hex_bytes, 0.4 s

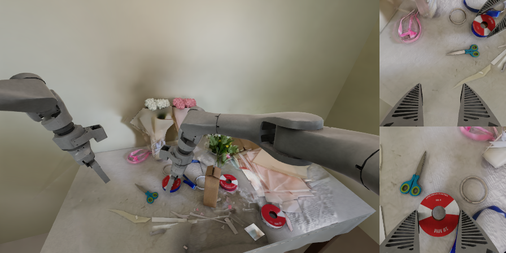R -90 623 496, -27 96 10, 34 0 94, 93. L -378 503 451, 12 99 12, 73 0 -69, 94. Base. Camera 667, 0 52 85, 100 1 0

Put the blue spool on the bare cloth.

7CA7DE91F800800800437800800800800800800341800800800
